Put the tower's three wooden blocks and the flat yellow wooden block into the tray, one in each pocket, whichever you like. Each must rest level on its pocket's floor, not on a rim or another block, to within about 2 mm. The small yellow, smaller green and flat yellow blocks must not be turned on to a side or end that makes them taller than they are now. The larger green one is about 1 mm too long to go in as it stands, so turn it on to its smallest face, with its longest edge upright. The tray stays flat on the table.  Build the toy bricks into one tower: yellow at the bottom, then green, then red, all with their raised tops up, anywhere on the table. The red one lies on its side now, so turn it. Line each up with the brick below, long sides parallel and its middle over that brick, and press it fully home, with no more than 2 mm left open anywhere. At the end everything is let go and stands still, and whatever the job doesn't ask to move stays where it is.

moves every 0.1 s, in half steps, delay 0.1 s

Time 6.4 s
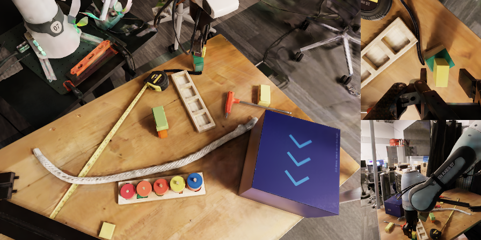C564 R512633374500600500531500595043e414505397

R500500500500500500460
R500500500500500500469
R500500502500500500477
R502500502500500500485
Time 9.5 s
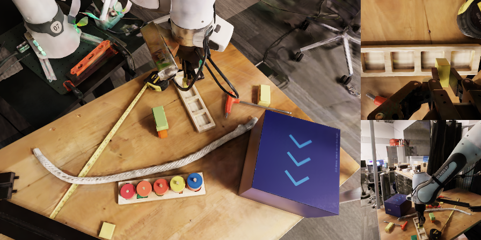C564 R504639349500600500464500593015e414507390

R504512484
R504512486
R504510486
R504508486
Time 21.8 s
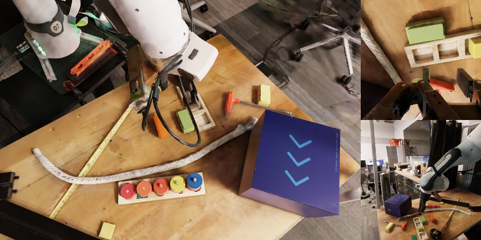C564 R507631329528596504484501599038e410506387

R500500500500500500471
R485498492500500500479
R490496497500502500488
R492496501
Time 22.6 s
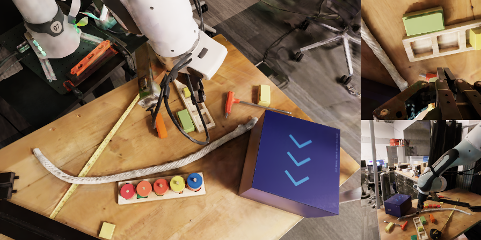C564 R512631330528596504485500599002e412508386

R444524467499478504540
R434534466501474504540
R448530480503478505540
R459534488503478505540
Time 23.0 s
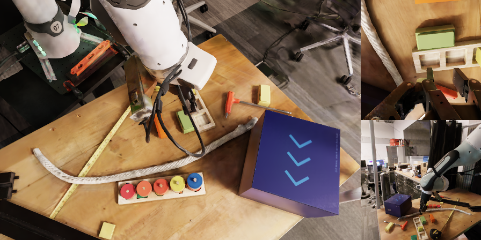C564 R506633325527596504478502598028e411508384

R468532495503480505540
R476528500504482503537
R482528501504486503529
R487528504504490503521
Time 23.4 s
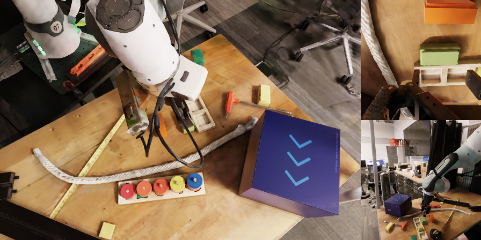C564 R501638322526596506469502595065e412509381

R493526505504492503512
R497524506502494500500
R500522502
R502516500
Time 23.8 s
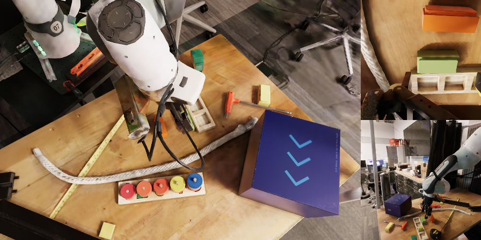C564 R500642323524597508466501594081e412510379

R502514498
R502512498
R502510498
R502510498
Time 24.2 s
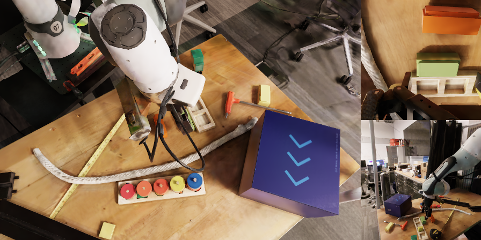C564 R500644323524597508465500594081e413511378

R502508498
R501504496
R501502496
hold
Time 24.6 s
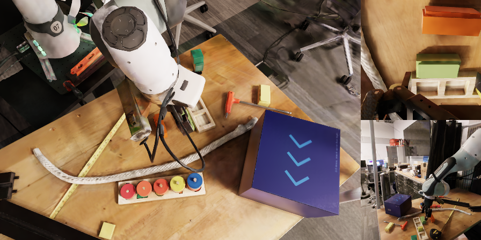C564 R500645323524597508465500594081e414511378

hold
hold
hold
hold
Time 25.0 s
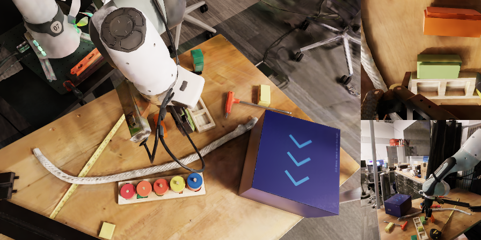C564 R500645323524597508465501594081e413511378

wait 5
R502506500
R504512501
R504520501
R506526501
R506530501
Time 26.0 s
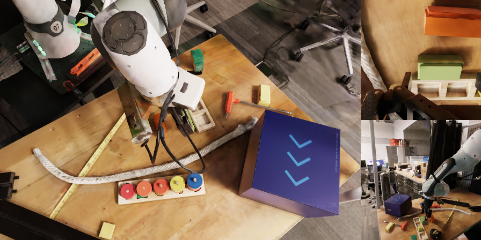C564 R500647323525596509465501594081e414512376

R506530501
R506524501
R504520501
R504514501
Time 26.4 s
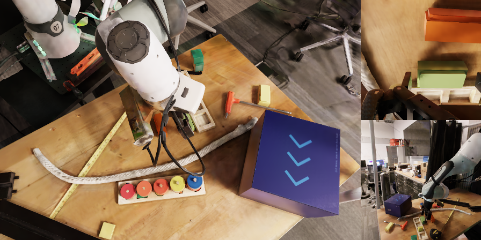C564 R501651323525596509465500594081e416514374

R504508501
R504504501
hold
hold
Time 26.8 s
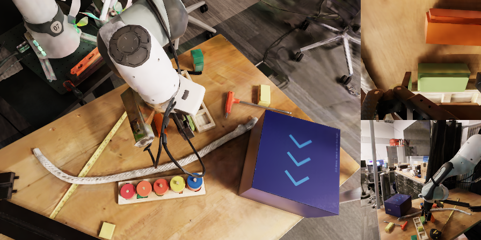C564 R501652323525596509465500594081e416515373

hold
R500500502500500502460
R500502502500500502460
R500502502500500502460
R500502500500500502460
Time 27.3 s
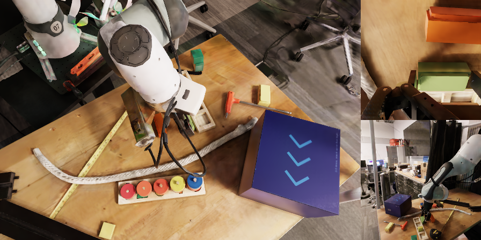C564 R502652323525596509465500594066e416515373

R498502500500500502460
R496502497500500502460
R496502497500500502460
R496502499
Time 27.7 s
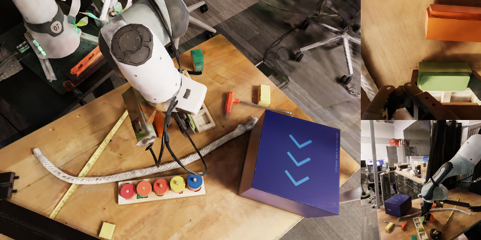C564 R502652323525596509464501593063e417515374

R496502499
R496502499
R496502499
R498480500
R498458502
R517438509502506500490
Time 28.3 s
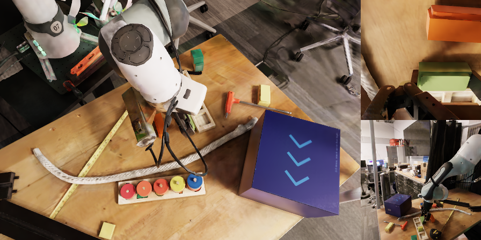C564 R502652323525597508464501593063e417515374

R534418519502512500490
R552418530502518502490
R563424538502520502490
R571438541502520502490
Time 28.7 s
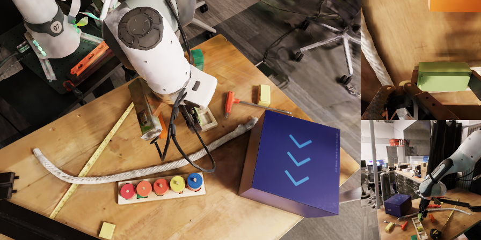C564 R507645323526596507469501595063e416513376

R573452539502520502490
R573462537502522502490
R576468535502522502490
R580474532504522503490
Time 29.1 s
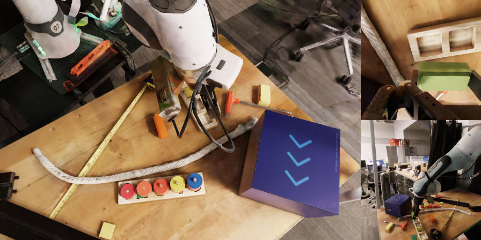C564 R520637330526596504480502598063e420513380

R584480531504522503490
R587484529504522503490
R589486527504522503490
R591486528504522503490
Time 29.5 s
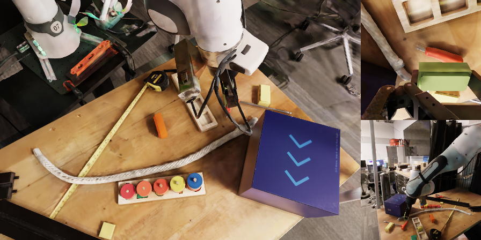C564 R533634335527596501491501600063e425515382

R591486528504522503490
R593488528502522502490
R593490528502522502490
R591498528502522502490
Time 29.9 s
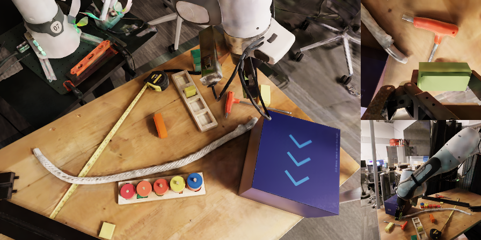C564 R546633340527596499502501600063e431519383

R583506524502520502490
R560508515502516502490
R546520507502514502490
R534526501504512503490
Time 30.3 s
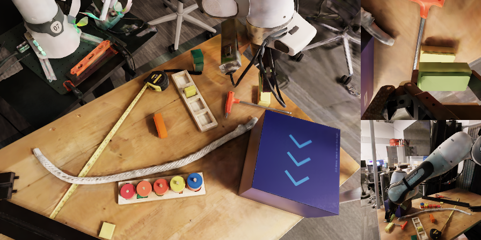C564 R557634345527596496511501599063e438524385

R524524500502510502490
R516524498502508502490
R512522500502506502490
R508518499
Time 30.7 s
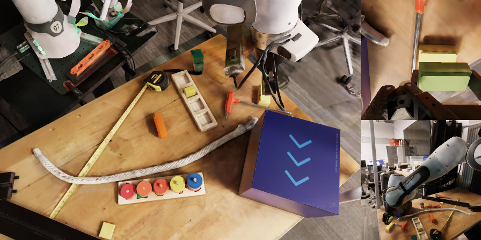C564 R560638345526597496515501599063e442528385

R506516499
R506514499
R506508499
R508506499
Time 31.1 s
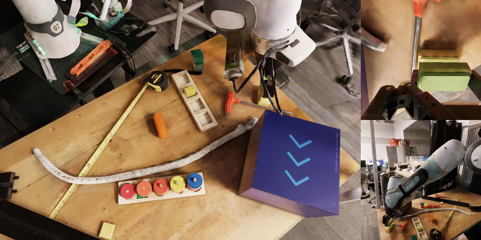C564 R560642345524597496515500599063e443529384

R510506498
R510504498
R510502498
R508500497
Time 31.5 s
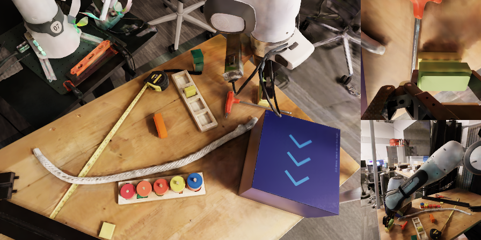C564 R560643345524597496515500599063e444530384

R508496499
R508494499
R508494499
R508494499
R506496499
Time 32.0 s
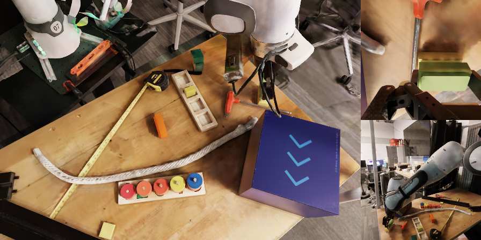C564 R560644345525597496516500599063e444531384

R504496501
R502498500
hold
hold
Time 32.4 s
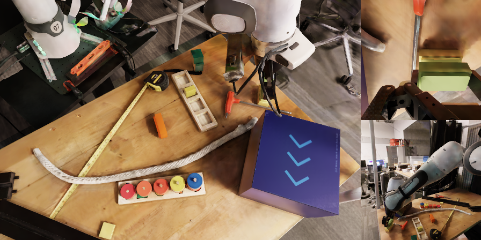C564 R561643345525597496516500599063e444531384

hold
R500504500
R500508500502498498490
R500512500
R500512500
R498512500
R498510500
R498508500
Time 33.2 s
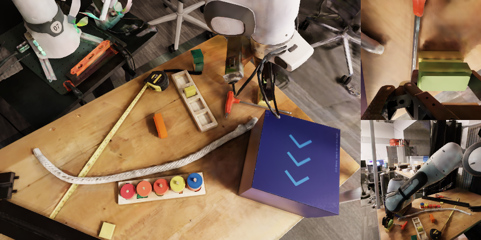C564 R561645345526597496516500599063e445531384

R498508500
R498506500
R498506500
R498504500
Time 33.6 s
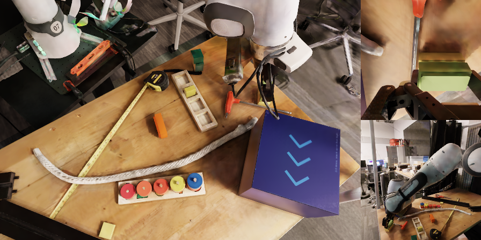C564 R561646345526597496517500599063e445532383

R498504500
hold
hold
hold
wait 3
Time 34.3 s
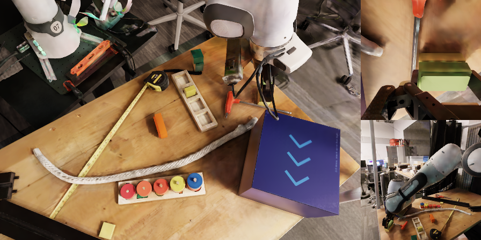C564 R561646345526597496517500599063e445532383

hold
hold
hold
hold
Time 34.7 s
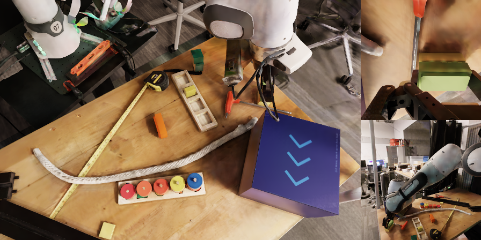C564 R561646345526596496516499599063e445532383

hold
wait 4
R498506502
R498510502
R496516501
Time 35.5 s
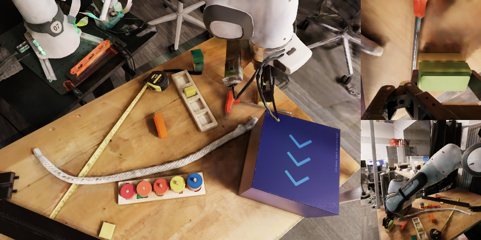C564 R561646345526596497515499599063e445532383

R496520501
R496526501
R495532503
R493534503
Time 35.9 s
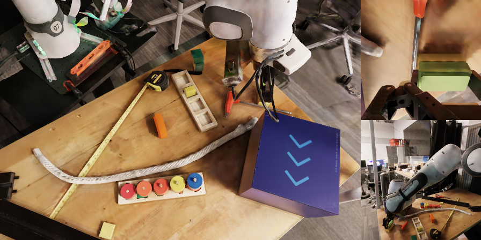C564 R561647345527596497516499599063e445532383

R492536503
R492538503
R492544503
R491550505
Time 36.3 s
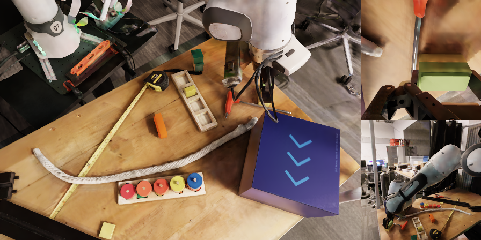C564 R562647344527596496516499599064e445533382

R489552504
R489552504
R489552504
R489552504
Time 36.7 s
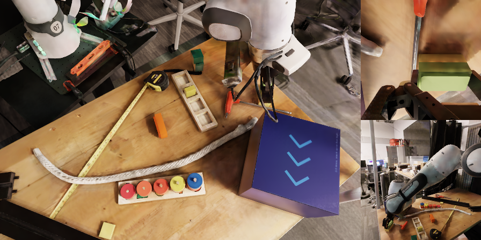C564 R562647344528596496516499599064e445533382

R489552504
R489552504
R489552504
R489552504
R489552504
R492532503
R494514501
R496506501
R496500501
R496500501
R496498501
R496498501501500504518
R496498501501500504518
R496498501501500504518
R496494501501500504512
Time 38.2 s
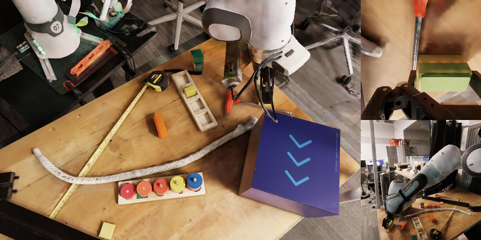C564 R562648344527596496516499599073e445533382

R495468503
R494442501
R481414493502508502500
R464396485501520504500
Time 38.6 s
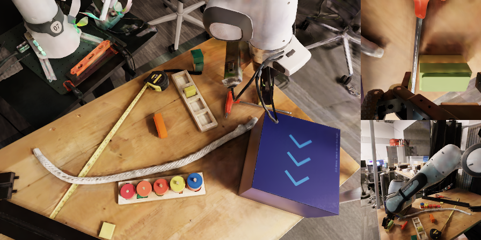C564 R561646344526596497516499599081e444532382

R442404469501528506474
R425422459501534506474
R415444457501534506477
R408464454503536507486
